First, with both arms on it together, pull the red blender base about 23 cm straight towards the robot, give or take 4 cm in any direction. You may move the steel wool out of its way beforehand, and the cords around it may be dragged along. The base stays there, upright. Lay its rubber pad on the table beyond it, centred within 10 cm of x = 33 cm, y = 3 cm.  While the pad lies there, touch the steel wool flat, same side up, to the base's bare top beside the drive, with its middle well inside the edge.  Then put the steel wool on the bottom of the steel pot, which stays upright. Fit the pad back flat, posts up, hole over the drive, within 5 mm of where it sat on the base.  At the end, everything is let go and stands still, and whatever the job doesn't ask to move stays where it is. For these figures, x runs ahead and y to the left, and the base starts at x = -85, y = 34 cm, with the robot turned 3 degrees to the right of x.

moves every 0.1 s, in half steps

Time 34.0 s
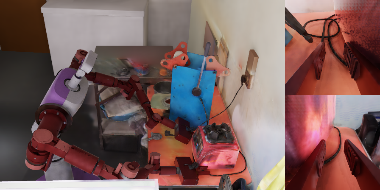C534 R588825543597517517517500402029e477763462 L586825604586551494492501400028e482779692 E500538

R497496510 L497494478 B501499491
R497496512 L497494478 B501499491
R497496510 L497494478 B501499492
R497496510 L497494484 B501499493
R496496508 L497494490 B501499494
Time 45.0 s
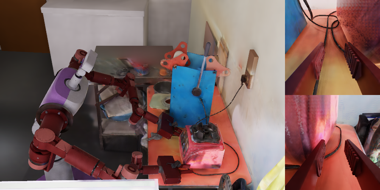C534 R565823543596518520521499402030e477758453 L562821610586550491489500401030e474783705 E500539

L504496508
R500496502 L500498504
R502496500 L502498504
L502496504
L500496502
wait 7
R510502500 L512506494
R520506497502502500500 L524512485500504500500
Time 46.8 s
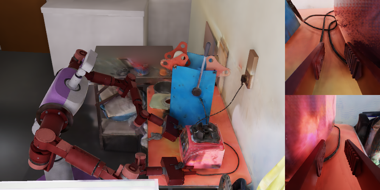C534 R570825543597518519520500402030e478759455 L568824606586550488487499401030e475782702 E500538

R500498512 L502496490
R500496510 L502496490
R500496510 L500496490
R498496510 L498496490
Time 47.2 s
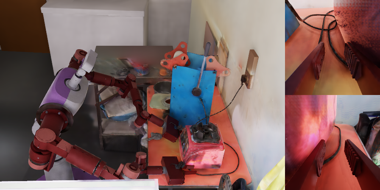C534 R570825543597518518518500402030e478760456 L568824606586551490488500401030e476782701 E500538

R498496510 L498496490
R496496512 L498496488
R496496514 L498496486
R496496514 L496496484
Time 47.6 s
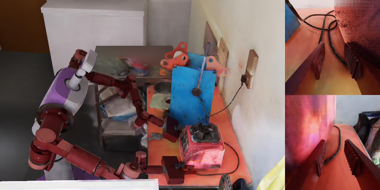C534 R570825543597517517517500401030e479760457 L568824606586551491490500401029e476782700 E500538

R496496512 L496496486
R498496510 L498496490
R498498510 L500498490
R498496510 L500496490
R498496510 L498496490
R498498510 L498498490
R496498510 L498496490
R496496512 L498496490
R498496510 L498496490
R498496510 L498496490
R498496512 L498498490
R498496510 L498496490
R496496510 L498496490
R496494510 L498494492
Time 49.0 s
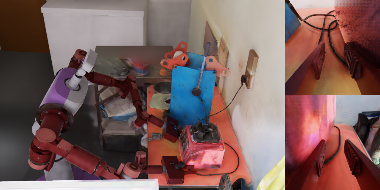C534 R570825544597518516516500401029e479760457 L568824606586551492490500400029e476782699 E500539

R498492510 L498492492
R498492508 L498492490
R498490508 L500490492
R496488510 L498488492
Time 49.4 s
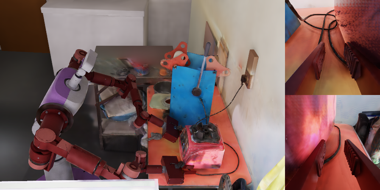C534 R570825544597519516517499401029e479760457 L568824606585551492490501401029e476782699 E500539

R494488510 L494488490
R492488508 L492488490
R490486508 L492486490
R488488508 L490490490
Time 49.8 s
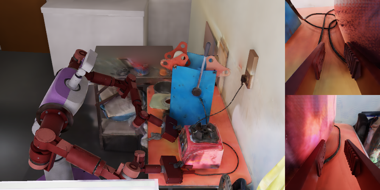C534 R567824543597519516517499401030e479759456 L566824606585552492489501401029e476782700 E500539

R488490508 L488492490
R486492508 L486490490
R484492508 L484492488
R482490508 L484492488
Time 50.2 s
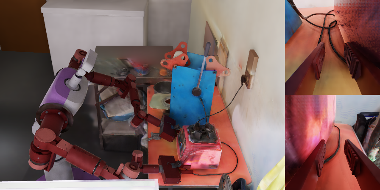C534 R565824543597519516517499401030e478759456 L563823605585552492490501401029e476782700 E500539

R482492508 L482492488
R482492508 L482492486
R484492508 L484494488
R482492508 L484494490
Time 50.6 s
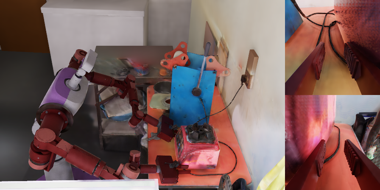C534 R562823543597519516517499401029e478759455 L560823605585551492490501401029e475783700 E500539

R482492508 L482494488
R482494508 L482494488
R482492510 L482494490
R484492510 L484494490
